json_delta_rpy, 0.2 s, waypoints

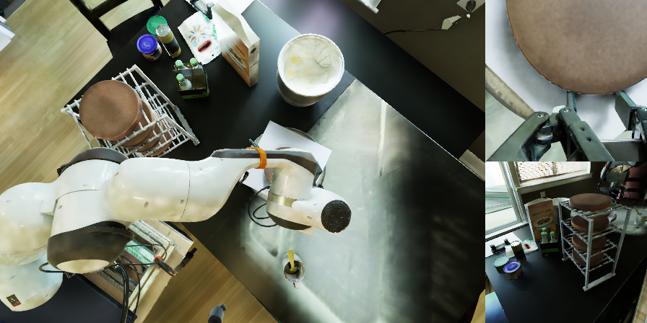R 501 -518 135, 8 11 -99, 81 -59 0, 46. Camera 430 -375 968, 7 9 -99, 54 -84 -4

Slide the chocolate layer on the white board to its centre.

{"arm": {"position": {"x": 4.5, "y": 10.7, "z": -1.0}, "rotation": {"roll": 0.7, "pitch": -0.1, "yaw": -1.1}}}
